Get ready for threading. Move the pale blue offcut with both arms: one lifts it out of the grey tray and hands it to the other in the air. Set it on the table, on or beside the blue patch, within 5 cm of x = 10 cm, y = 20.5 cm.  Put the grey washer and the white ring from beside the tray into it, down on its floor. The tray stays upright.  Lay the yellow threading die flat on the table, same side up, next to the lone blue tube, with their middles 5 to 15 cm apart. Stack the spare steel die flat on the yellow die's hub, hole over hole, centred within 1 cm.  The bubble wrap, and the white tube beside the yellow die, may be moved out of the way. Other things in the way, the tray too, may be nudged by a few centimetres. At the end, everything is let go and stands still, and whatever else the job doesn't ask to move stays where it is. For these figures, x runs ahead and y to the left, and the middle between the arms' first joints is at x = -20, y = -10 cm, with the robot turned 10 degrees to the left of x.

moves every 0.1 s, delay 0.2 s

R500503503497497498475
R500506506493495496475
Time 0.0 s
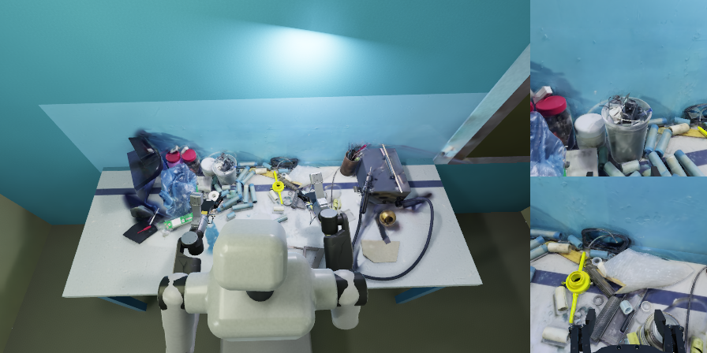C558 R546776405485559579598499518071e567768280 L439778403513530595599500487071e430764259

R501506510490492493484
R500506513488490492500
R508510514486489488500e588442561
R509513513484488487500e574435565
R515514515484489485500e557430565
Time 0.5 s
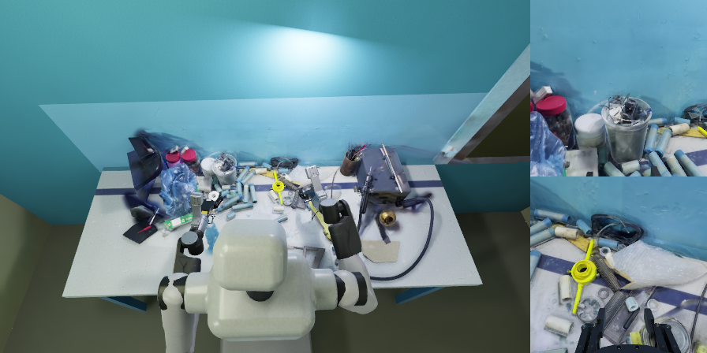C558 R543779407479570568595498531046e584761294 L439778403513530595599500487071e430764259

R519510517486490485500e536433559
R514506517488490488500
R508506515489490490500
R507506514489490490500
R506507512488490490500e490449543
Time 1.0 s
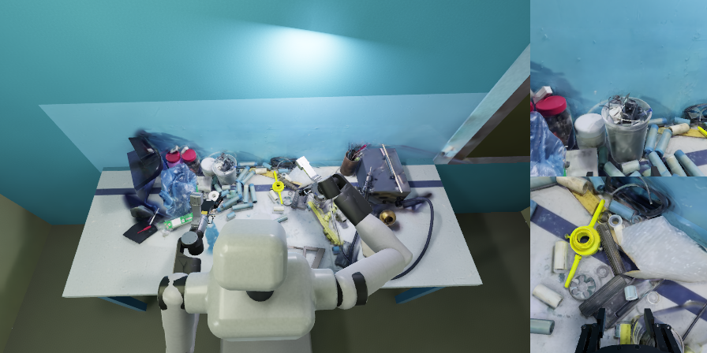C558 R545788411482590541585494552046e604733321 L439778403513530595599500487071e430764259

R506507513489490490500
R505506513490490490500
R502503508494495494500e482473524
R502502508495496495500
R503505505494494495500
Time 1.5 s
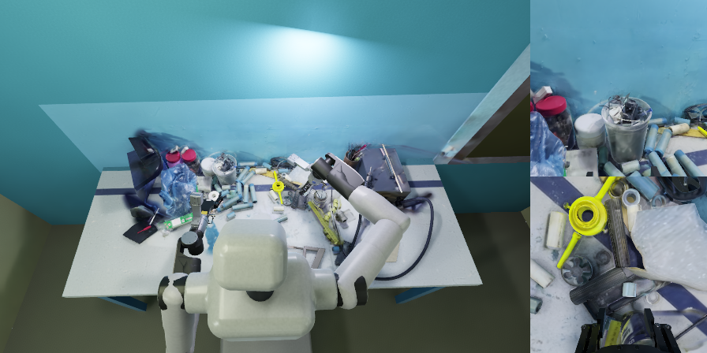C558 R546794414490598517574496567046e598713340 L439778403513530595599500487071e430764259

R502505506494495495500
R502505504495496496500
R501505505496496496500e478482515
R501506504495495495500e475482516
R504503505496495495500
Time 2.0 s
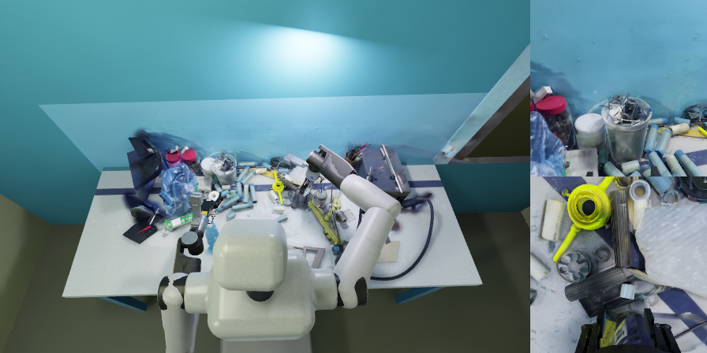C558 R546797416496600505568499574046e589705348 L439778403513530595599500487071e430764259

R502501504498498497500
R502501502
hold
hold
hold
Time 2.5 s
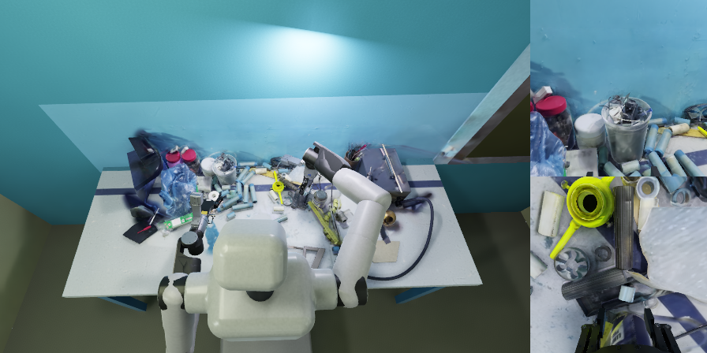C558 R546798417500600500564500577046e582701352 L439778403513530595599500487071e430764259

R501508502500499500486
R501516503500498500486
R501513500500499500491
R501512499
R500513500500499500500
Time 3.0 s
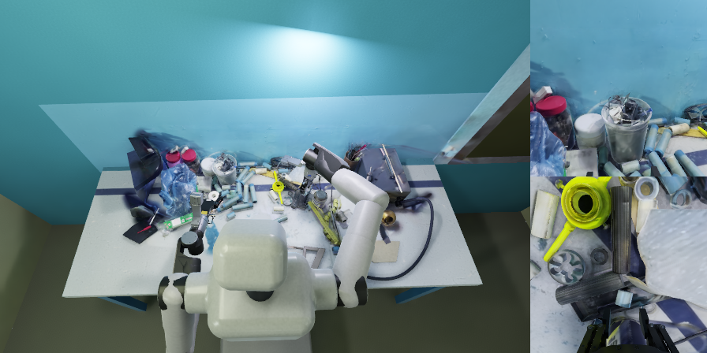C558 R547802418500600500563500578034e580702353 L439778403513530595599500487071e430764259

R500514499e492502503
R500509499e493499503
R502506501
R499506502
R499508500
